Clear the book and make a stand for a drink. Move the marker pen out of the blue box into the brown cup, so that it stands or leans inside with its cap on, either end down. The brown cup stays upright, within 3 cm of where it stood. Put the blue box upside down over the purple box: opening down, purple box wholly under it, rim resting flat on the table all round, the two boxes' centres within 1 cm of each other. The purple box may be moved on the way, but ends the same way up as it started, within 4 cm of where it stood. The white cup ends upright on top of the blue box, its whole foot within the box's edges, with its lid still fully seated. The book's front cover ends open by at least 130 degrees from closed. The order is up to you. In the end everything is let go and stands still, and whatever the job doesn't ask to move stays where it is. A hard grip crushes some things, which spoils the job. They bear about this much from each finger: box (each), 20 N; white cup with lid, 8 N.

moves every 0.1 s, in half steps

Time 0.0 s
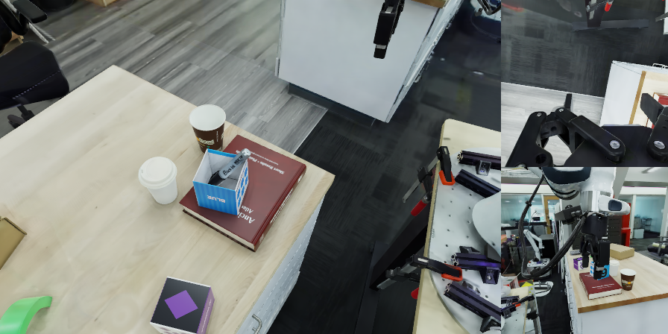C554 R572605406513599499457505410089e645496329

R477504484501494506462
R455508468501488514462
R432512450502484520465
R421516437502480526475
R423514433502480526483
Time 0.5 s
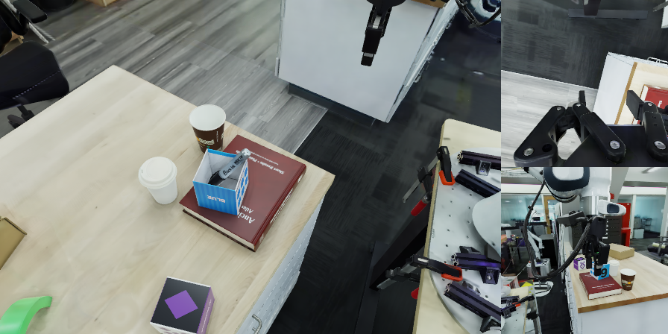C554 R562607400505600501463503407054e645496329

R425512433502478528493
R427510434502478528500
R429510436501478530500
R427510434501478530500
R427510434504478528500
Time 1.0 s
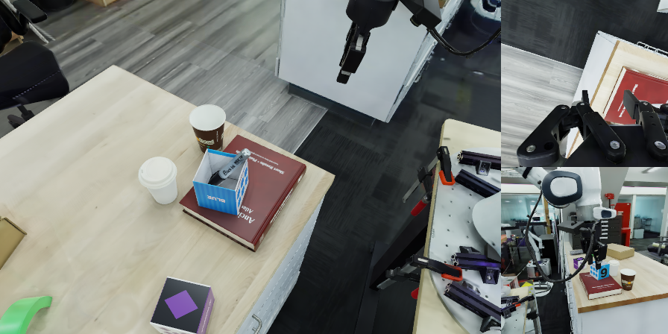C554 R547610390489599502475499403050e646496329

R429508434504478528500
R427508434502478528500
R427510436502478528500
R427512440502480526500
R427518442502480524500
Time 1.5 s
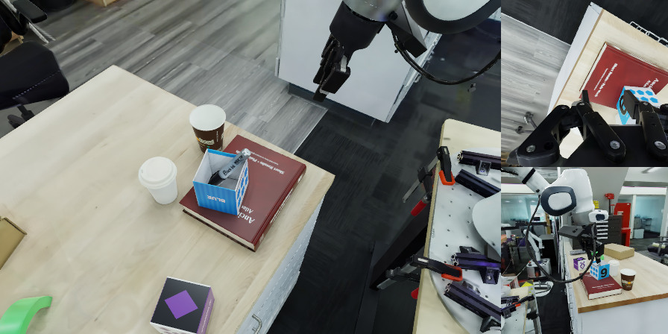C554 R534611379474597502486498401050e645496330

R425522443502480524500
R426524446502482522500
R426526448502484520500
R426528450504484518500
R426530452504484518500
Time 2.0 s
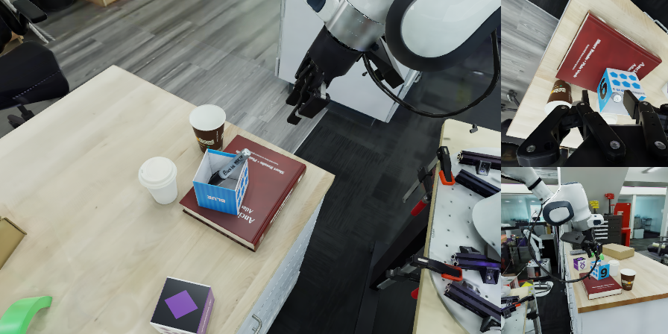C554 R518615366460592498498497400050e637496333

R429528458505486516500
R434524468505488512500
R442520477505492510500
R449514484503494508500
R459510490503494506500
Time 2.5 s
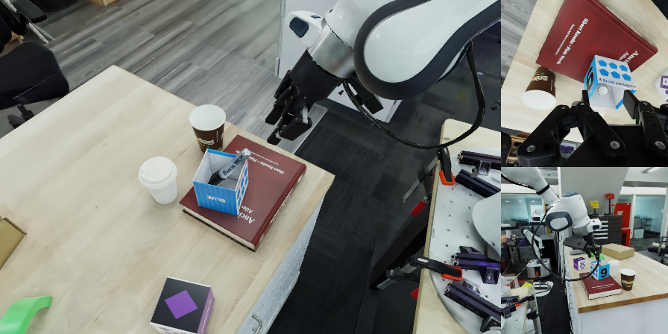C554 R509619358454589496504498400050e626497333

R464508495503494506500
R470506497503496506500
R472504498505496506500
R474504498506496504500
R476504496504496504500
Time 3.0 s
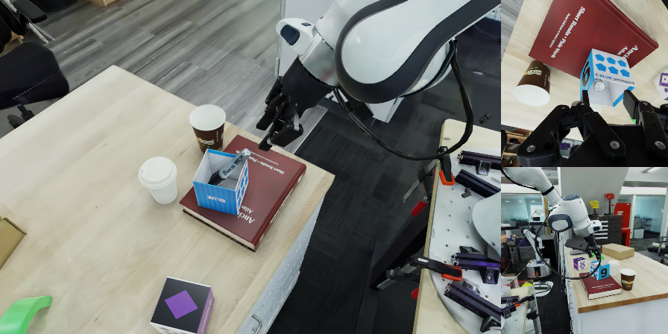C554 R505621356452588495506498400050e622497332

R476504496504498504500
R480504500504498504500
R484502503504498504500
R488500505504498504500
R491498507
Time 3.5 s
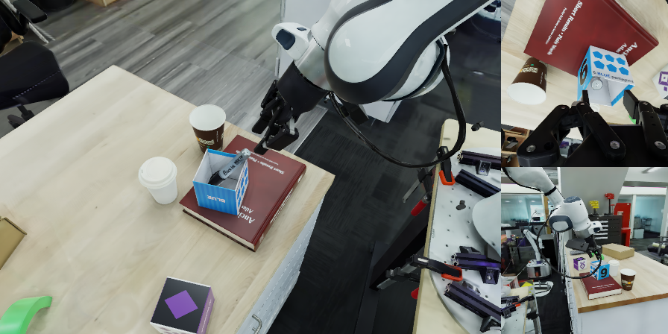C554 R503622354451587495507498400050e619498332

R491498507
R493496507
R494498503
R496500502
hold
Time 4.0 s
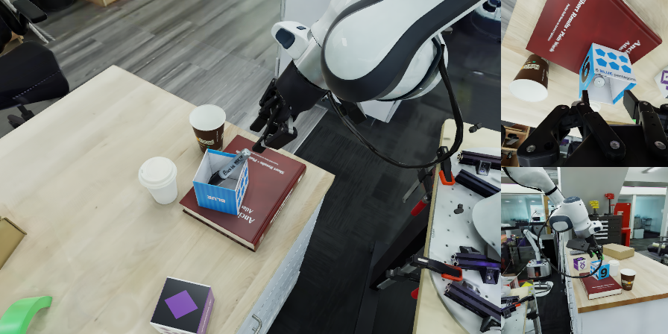C554 R502621355450587496508500400050e618498331

hold
hold
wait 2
R496518500
R492538501
R486548501502498498500
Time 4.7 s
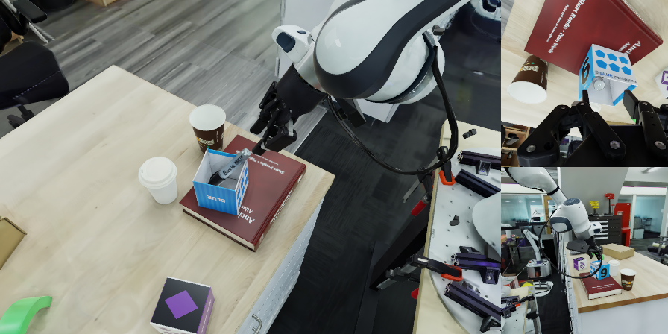C554 R502624355450586495508499400050e616499331

R480554502
R474550502
R472544500
R472540498
R472538498
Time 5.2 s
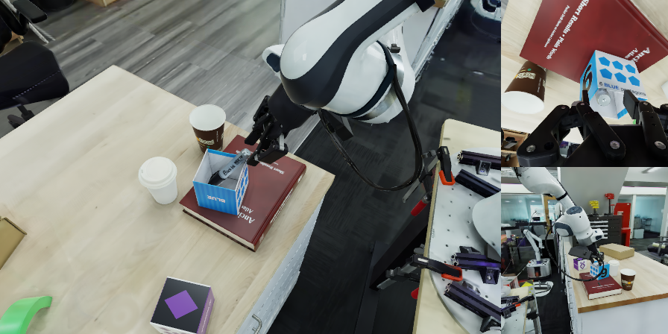C554 R499631355451587496508500400050e607502328

R478526498500498500460
R484516501498498500460
R490506501498500502461
R494500499498500502471
R496498500498500502480
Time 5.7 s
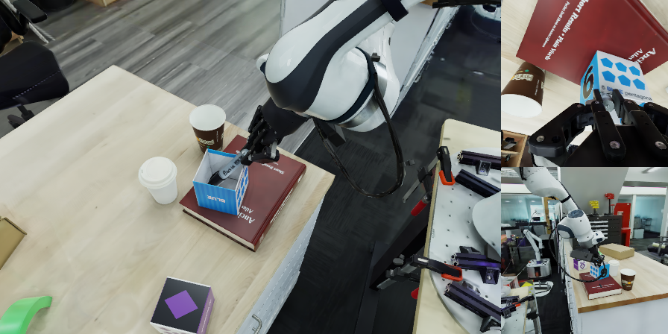C554 R497635355451587497508501400021e602504327

R498496500498498502488
R514472501498500500488
R530448503498500500488
R540414499
R553388494
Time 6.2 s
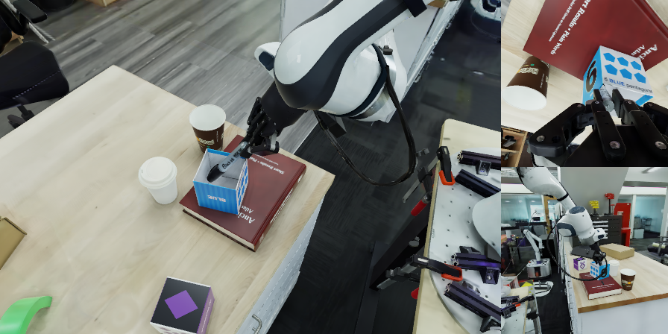C554 R497629357451587498510503401020e607502329

R551366488494502501490
R550390484492502501490
R546382480490502501490
R532386503490506495490
R514382523491510489490
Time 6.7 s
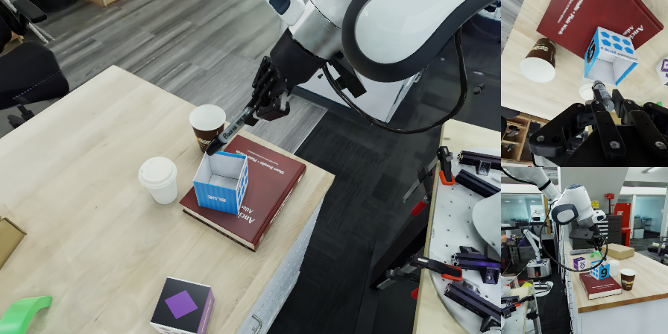C554 R499609358449586497510502401020e626497333

R500414550489514483490
R484446567490516479490
R473476576492518477490
R473500562494514479490
R466518565496516478490
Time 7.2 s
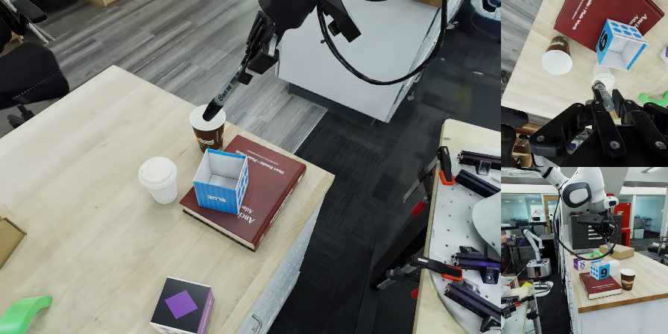C554 R496595369455589495503496400020e629496334

R462530571494516475490
R457532581494518473490
R464528567496516478490
R466536565496514478490
R471540556496514480490
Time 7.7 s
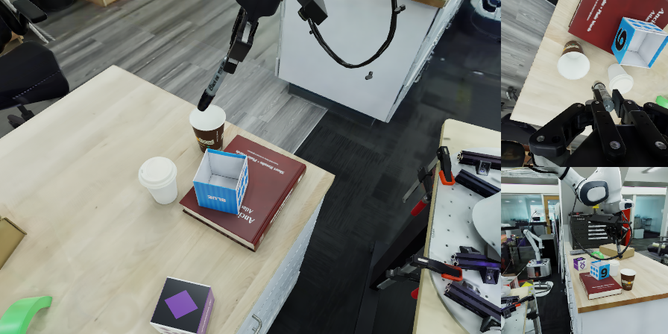C554 R489599382465593495495493400020e614500337

R474542552496514480490
R476540546495514484490
R481532535495512486490
R486526527495510488490
R490522521495510488490
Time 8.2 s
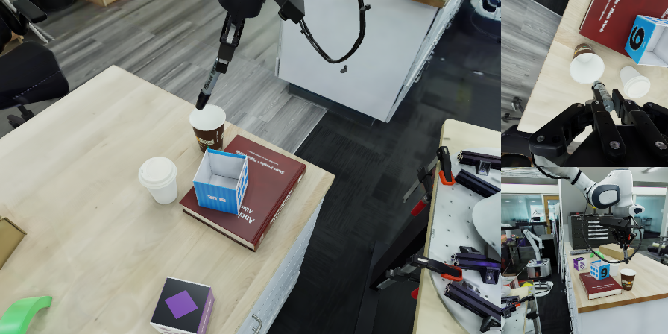C554 R485605390471596495491492401020e604504339

R493518517495510490490
R495516516497510490490
R497516514497510492490
R497516512497510492490
R499516512495510492490
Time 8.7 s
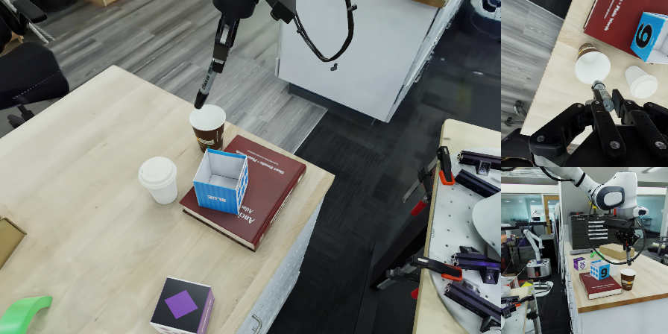C554 R483607393473596496489492401020e600506340

R501514508495508492490
R504510504497508492490
R504508500497506494490
R506506499497506494490
R508504497497506494490
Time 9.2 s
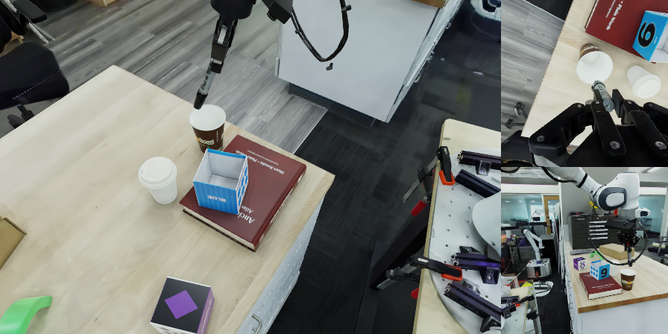C554 R482608394474596495488492401020e598507341

R508504497497506494490
R506504499499506494490
R504502500
hold
hold
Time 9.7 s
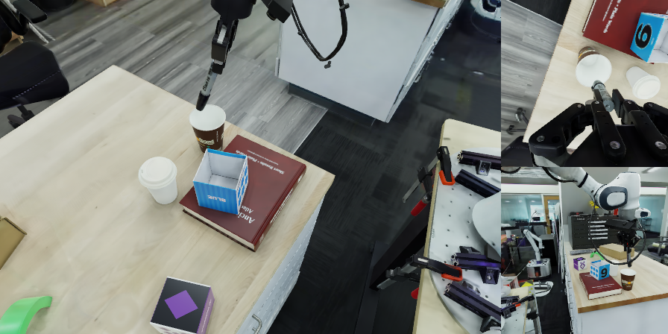C554 R483608394476597494484490402020e597507341

hold
hold
hold
hold
hold
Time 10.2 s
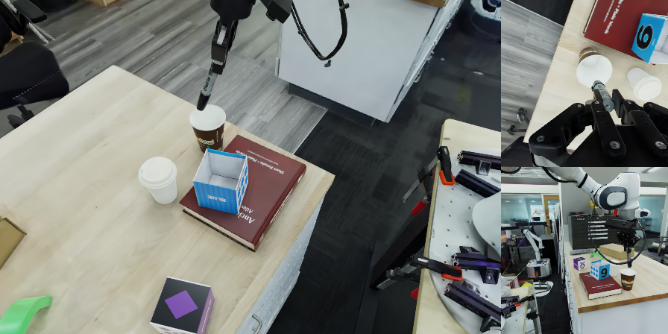C554 R483608394477597495484491402020e597507341

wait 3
R500524498
R500548498
R502576498
R500596496
R496592496
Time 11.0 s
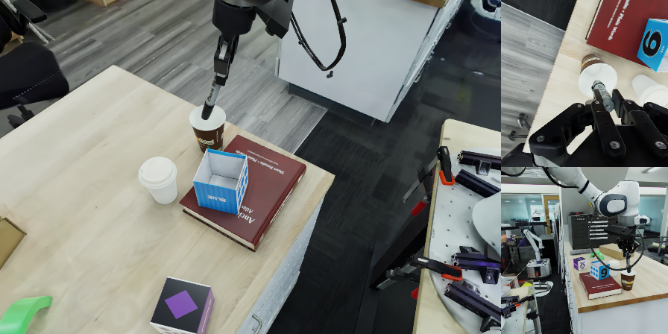C554 R484618394480598495483492402020e594509341

R494586496499498508490
R494574498499498508490
R496562500499498510490
R498540500499498508490
R498532500499496508490
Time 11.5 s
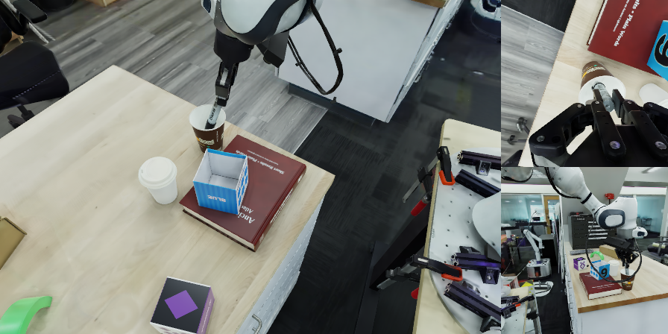C554 R484630393480598496483492402020e588513342

R498528500497496508490
R498528500497498510490
R498524502499498510490
R498524502499498508490
R498522500499498508490
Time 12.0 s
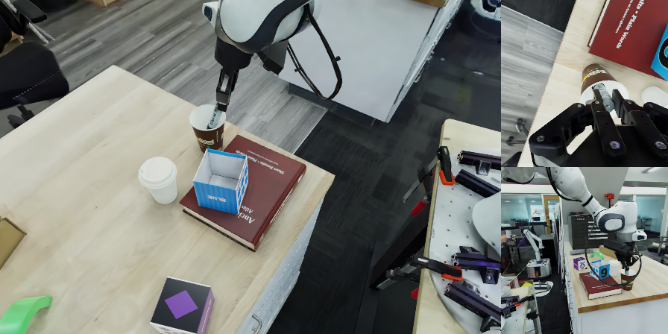C554 R484634393480598495483492402020e587515342

R498522500499498508490
R498524502499498508490
R500520502499498508490
R500516502499498508490
R498510502499498508490
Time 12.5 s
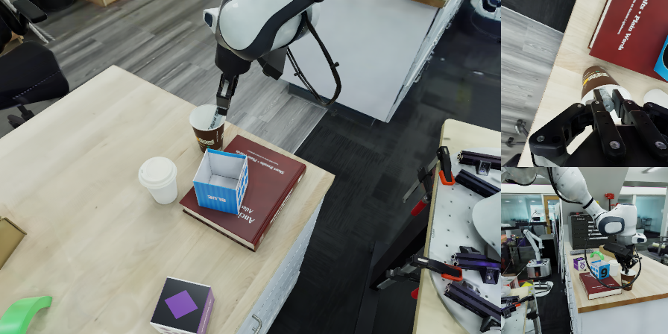C554 R484637393480598495483492402020e586516343

R498506500499498508490
R498504500499498510490
R498504502499498510490
R502504502499498506490
R504502500
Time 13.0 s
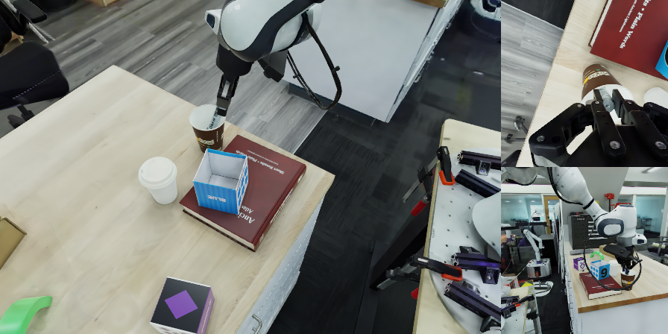C554 R483638394477597495484491402020e586516343

hold
R500496496
R500496496
R502496498
R502496498
R504496498
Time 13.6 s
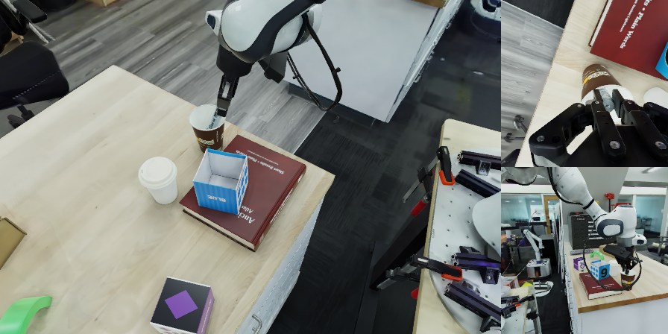C554 R483638393476597495484491402020e586516344

R504496498500500500517
R502498498500500500517
R502498500500500500516
R502500500500500500508
R506474501
